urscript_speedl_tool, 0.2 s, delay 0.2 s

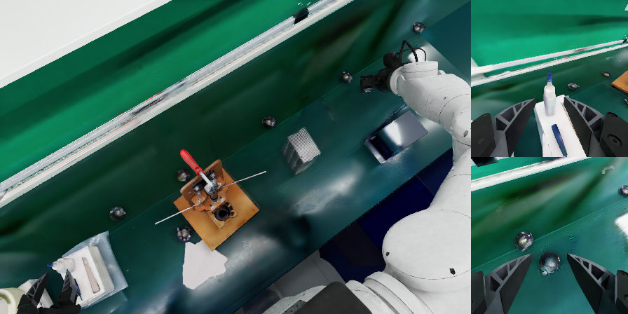R 450 928 595, -8 82 57, 99 0 14, 60. L -431 836 -10, -13 49 86, 99 0 15, 58. Camera 975, 0 94 33, 100 0 0

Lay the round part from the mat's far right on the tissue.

speedl(in_tool([0.000, 0.000, 0.000, 0.00, 0.00, 0.00]), a=5) # right
rq_move(84) # right
speedl(in_tool([-0.001, 0.000, 0.001, 0.00, 0.00, 0.00]), a=5) # left
rq_move(89) # left
